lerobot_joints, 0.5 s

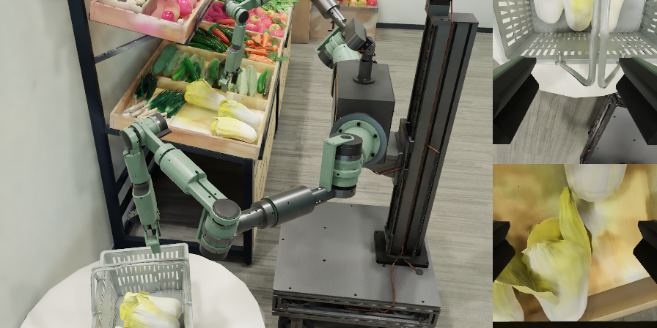R joints 40 33 -42 -99 106 68 67, 469 -480 396, 19 -7 -98, -33 -94 1, 74. L joints -1 30 -19 -82 -101 107 -55, 498 529 422, -9 -2 -100, 26 -97 0, 52. Camera 109 1551 1407, 11 -82 -56, -99 -14 0
{"right_j1.pos": 40.3, "right_j2.pos": 32.8, "right_j3.pos": -42.1, "right_j4.pos": -98.6, "right_j5.pos": 105.7, "right_j6.pos": 68.4, "right_j7.pos": 67.5, "right_grip.pos": 98, "left_j1.pos": -1.3, "left_j2.pos": 30.4, "left_j3.pos": -18.8, "left_j4.pos": -81.7, "left_j5.pos": -101.2, "left_j6.pos": 106.6, "left_j7.pos": -54.5, "left_grip.pos": 69}

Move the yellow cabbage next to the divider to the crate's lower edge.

{"right_j1.pos": 35.8, "right_j2.pos": 32.5, "right_j3.pos": -42.1, "right_j4.pos": -91.4, "right_j5.pos": 105.9, "right_j6.pos": 66.7, "right_j7.pos": 61.0, "right_grip.pos": 100, "left_j1.pos": -1.2, "left_j2.pos": 29.9, "left_j3.pos": -18.9, "left_j4.pos": -81.9, "left_j5.pos": -101.3, "left_j6.pos": 106.4, "left_j7.pos": -54.7, "left_grip.pos": 70}
